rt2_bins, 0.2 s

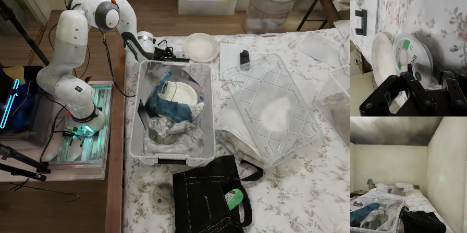R 455 458 39, 77 16 -62, -60 -13 -79, 42. Camera 442 -548 1196, 1 45 -89, 100 -4 0

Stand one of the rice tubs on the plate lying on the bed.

0 127 128 128 128 128 128 250
